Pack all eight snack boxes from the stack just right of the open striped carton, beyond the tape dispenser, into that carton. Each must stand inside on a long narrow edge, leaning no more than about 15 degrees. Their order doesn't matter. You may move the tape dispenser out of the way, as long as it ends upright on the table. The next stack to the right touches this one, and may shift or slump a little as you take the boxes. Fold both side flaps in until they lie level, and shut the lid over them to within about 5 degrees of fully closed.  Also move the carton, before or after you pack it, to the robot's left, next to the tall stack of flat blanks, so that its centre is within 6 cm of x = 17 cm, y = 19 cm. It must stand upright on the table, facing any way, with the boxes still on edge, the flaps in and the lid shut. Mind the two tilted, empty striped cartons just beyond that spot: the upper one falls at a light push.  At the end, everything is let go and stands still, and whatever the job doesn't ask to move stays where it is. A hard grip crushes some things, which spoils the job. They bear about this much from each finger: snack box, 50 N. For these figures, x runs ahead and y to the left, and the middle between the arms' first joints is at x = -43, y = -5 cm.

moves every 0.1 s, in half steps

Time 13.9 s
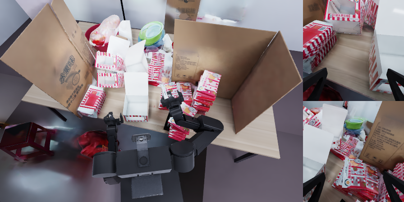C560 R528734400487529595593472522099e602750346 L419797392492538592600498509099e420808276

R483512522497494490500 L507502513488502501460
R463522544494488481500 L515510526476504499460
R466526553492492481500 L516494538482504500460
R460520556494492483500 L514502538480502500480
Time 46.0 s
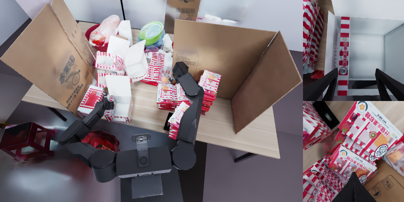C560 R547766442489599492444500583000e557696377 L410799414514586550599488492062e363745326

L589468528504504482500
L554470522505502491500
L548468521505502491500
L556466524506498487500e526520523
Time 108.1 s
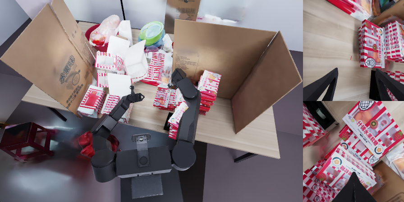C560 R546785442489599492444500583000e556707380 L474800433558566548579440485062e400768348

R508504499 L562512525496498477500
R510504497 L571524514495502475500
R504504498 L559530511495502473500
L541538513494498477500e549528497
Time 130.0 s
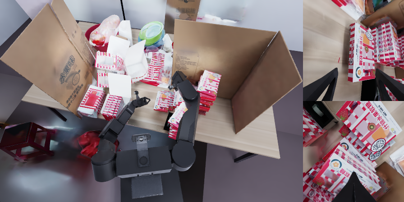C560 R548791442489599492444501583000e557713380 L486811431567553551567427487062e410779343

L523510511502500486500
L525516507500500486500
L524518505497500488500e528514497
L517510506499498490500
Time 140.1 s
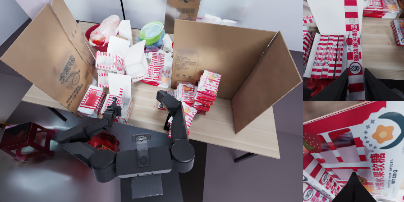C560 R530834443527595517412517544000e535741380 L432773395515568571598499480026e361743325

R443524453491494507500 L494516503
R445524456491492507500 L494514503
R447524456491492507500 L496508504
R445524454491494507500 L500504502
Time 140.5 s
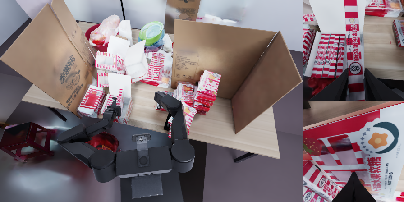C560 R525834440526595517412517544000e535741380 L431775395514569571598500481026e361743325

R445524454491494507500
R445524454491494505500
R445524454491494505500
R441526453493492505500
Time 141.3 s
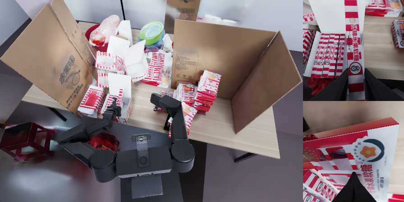C560 R518834435526595517412516544000e535741380 L431775395514569571598500481026e361743325

R462526466491492505500
R463500468491492505500
R467474468491492505500
R482452482495492506500
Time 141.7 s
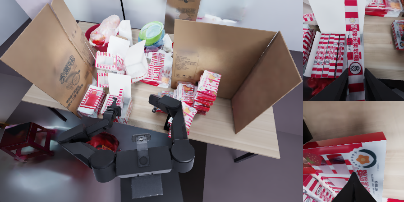C560 R513833430524596513410517540000e536740380 L431775395514569571598500481026e361743325

R508440503
R525446511
R522464504
R509474495
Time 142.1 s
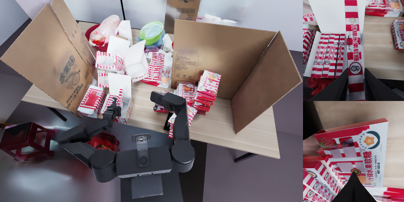C560 R516824431523596514410516541000e542734381 L431775395514569571598500481026e361743325

R510476497
R514476502
R514480502
R512484499
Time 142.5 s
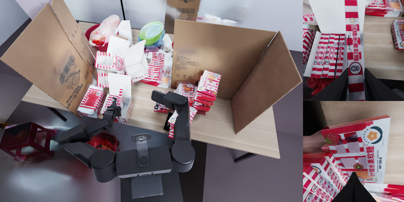C560 R518821432523596514410515540000e545731381 L431775395514569571598500481026e361743325

R510486499
R512484499
R512484499
R510490499e506482501
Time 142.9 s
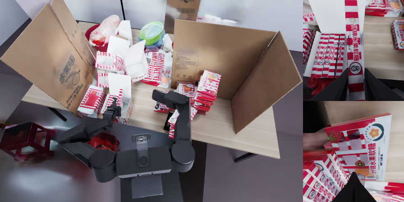C560 R519819431522597513410515541000e546729381 L431775395514569571598500481026e361743325

R506494499e502486502
R508494501
R504496500
R504496500
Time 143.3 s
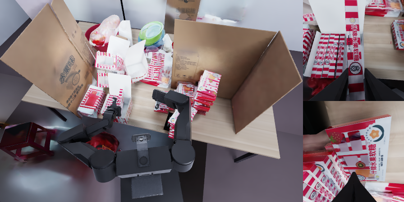C560 R519819431522597513410515541000e546728381 L431775395514569571598500481026e361743325

R504496500
R506496501
R506498501
R504500500
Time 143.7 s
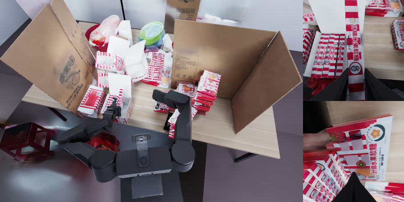C560 R520818431522597513410515540000e547728381 L431775395514569571598500481026e361743325

hold
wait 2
R520514516502500496500 L495504508496500500490
R543526533505498492500 L490508515492502501490
R560534537503504488500 L486510519490502501490
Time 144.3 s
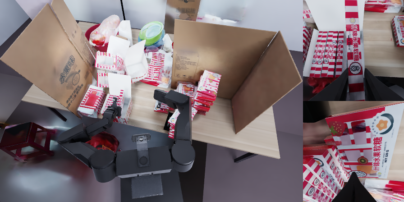C560 R525819436524595517409516538000e546729381 L431778396515573567598500479026e361743325

R562540535503504488500 L484502520496500502490
R559546533503504488500 L483498522498498502490
R547544529503502488500 L486496521496498502490
R537548528503502490500 L490500519
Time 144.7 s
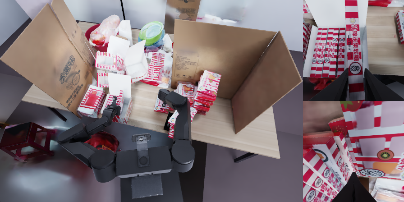C560 R536826443531593520410521538000e543734381 L429781398514576564598500479026e362743325

R536554524503502492500 L496504518
R530558515503504494500 L501516510
R523560507500506496500 L500526504
R496538500 L499524494
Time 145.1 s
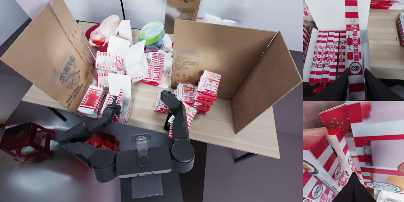C560 R542836446533592521411523539000e536742379 L429783401514574565598500480026e362744326

R473516493 L497514488
R455504493 L500512498494502501490
R449502492 L501520506490502503490
R460504496e488508497 L498534514488498503490
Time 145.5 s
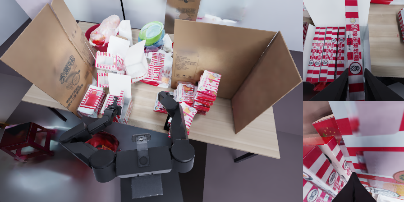C560 R538836446536591522412526540000e533744379 L429787401513577562598500479026e363746326

R470504497e496508498 L500544514488498503490
R479484488497502510500 L497548512492500503490
R492458485495502506500 L495556509494500503490
R491460495497500508500 L494538503496498504490e508522499
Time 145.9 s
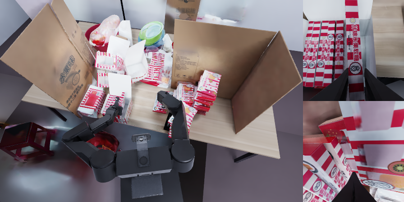C560 R537831445536591521412525540000e537740380 L429796403512580559598502478026e365748328

R502450504498510514500 L494544501495498506490e512526499
R501454490492518519500 L496550504498498504490
R511448489489524523500 L485556504497496506490
R518434500491528525500 L481550504497498508490
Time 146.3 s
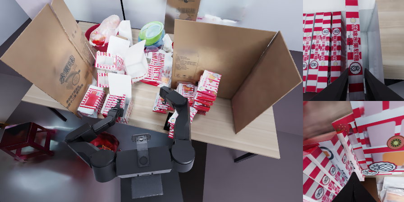C560 R539821443527596511416518550000e545732381 L429805404509581558597505478026e368753329

R516434502491528527500 L475544505497498510490
R516438500491528525500 L471546505499496510490
R516440498491530525500 L474542501498496504490
R516440500491530525500 L476536499496496500490
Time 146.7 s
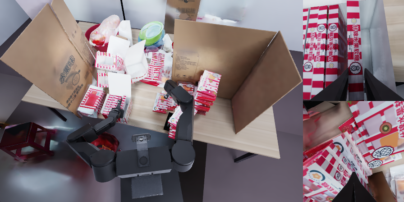C560 R542809442512599500425509565000e552724381 L428812405508581559597508477025e369755329

R520438502491530525500 L478532500494494497490
R524436505493532525500 L480530498494496495490
R530434505493534523500 L482520498496496498490
R532434506493536525500 L482512496
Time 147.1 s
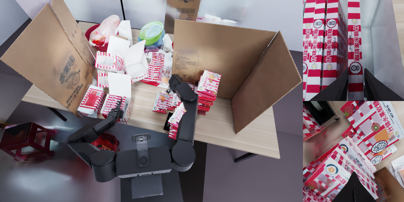C560 R545797441494600492438503578000e557718380 L427815405509581558597505477025e369756328

R521460508496522516500 L484510496496496502514
R513484510501510506500 L484510496
R504500502 L486510496
L494504495498498500493
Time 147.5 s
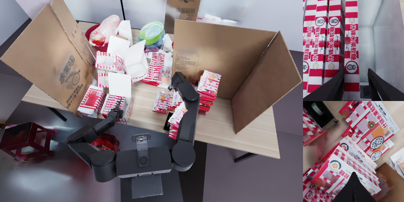C560 R548793442490599492443501582000e558715380 L425816405508581557598505479036e369756328

L498502496500500498492
L500500498500500500494
hold
L498496502
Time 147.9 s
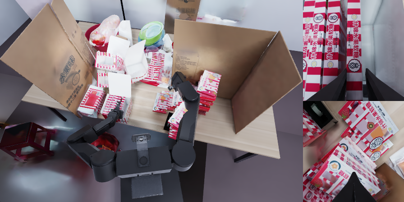C560 R547793442489599492443500582000e559715380 L425816405508582557598505479029e369757327

L500494502
L500494502
L500496502
L496486502
L496476502
L498458502
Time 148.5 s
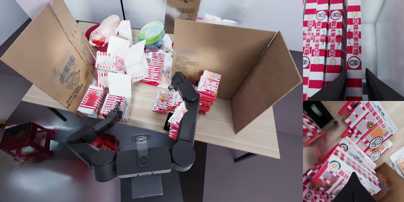C560 R547793442489599492444500583000e559715380 L424816404507583555598505480029e368756327

L505440507
L511420511504502496500e490480501
L517412512505502494500e492482503
L521416514507502495500
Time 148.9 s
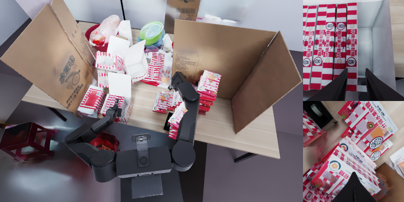C560 R547793442489599492444500583000e559715380 L425805404508584554598504480029e367753327

L542436525506502487534
L563458533503502476534
L561474529502502480522
L567486534500502480505
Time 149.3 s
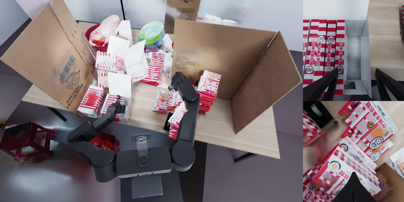C560 R547793442489599492444500583000e559715380 L434798408518582555598492479062e370754331

Re492494501 L564496537499500476500
Re492494503 L568498544499498476500
R510496503501498494500 L574504540497498473500
R497492506 L574508538495498473500e556548524
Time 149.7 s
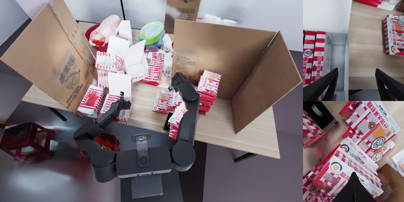C560 R548794441488599491445501583000e558715380 L446796416532577555595475480062e377758336

R495492506 L569512534495498473500e554548520
R496494504 L573516532495498473500
R496498502 L569516532493498473500
R494500499 L569512534493498473500
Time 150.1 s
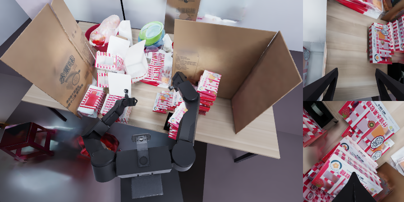C560 R549793442489599492445501583000e558715380 L459796422545572553589458480062e386765340

R496500500 L569520530493496473500
R494500499 L571528530493496473500
R496500502 L564530523493498475500
R496500502 L560542519493498475500
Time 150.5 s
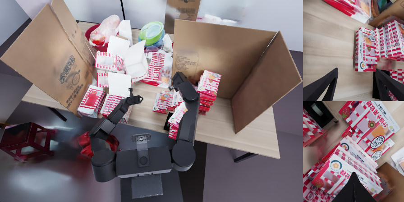C560 R549793442489599492445501583000e558715380 L472799428557563552580443482062e396771343

R496500502 L556550518493498475500
R494500499 L551558512490498479500e559542497
R496500500 L547564507490498479500e557542492
L546568505493496477500
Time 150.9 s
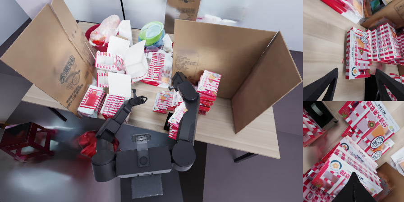C560 R548793442489599492444501583000e558715380 L481807431567554551570431482062e405777342

L540574502490496481500
L528556499491498489500
L524546501493498489500
L524536501495498487500
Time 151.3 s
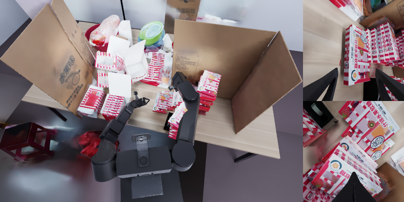C560 R548793442489599492444501583000e558715380 L485815432571549551563424484062e411780342

L527544497493498489500
L527540493493500491500
L523534496493498493500
L518524498495498493500
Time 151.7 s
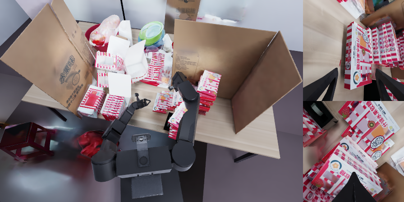C560 R548793442489599492444501583000e558715380 L487821432573546551560421486062e415781342

L521522496497500494500
L521520496497500494500
L521522494495500493500
L521520496497500494500
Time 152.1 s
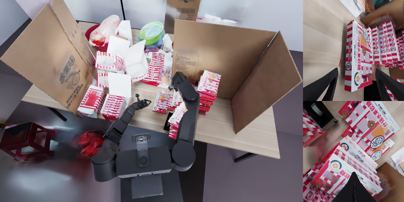C560 R548793442489599492444501583000e558715380 L489823433574544550558419486062e417781343

L517514496496500496500
L515510496
L514502498
L514502498
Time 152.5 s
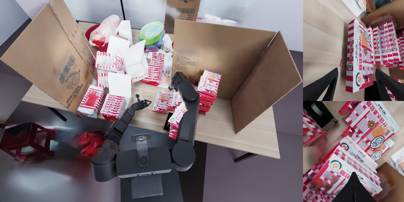C560 R548793442489599492444501583000e558715380 L489825433574544550557419487062e418781343

L514502498
L516498498
L512500497
L506500499
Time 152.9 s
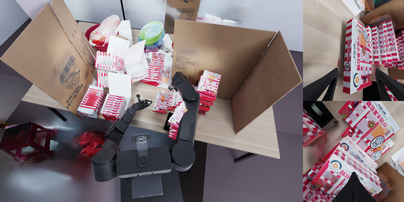C560 R548793442489599492444501583000e558715380 L491824432575544550556418487062e419782343

hold
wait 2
L517526494
L532552487
L538566482
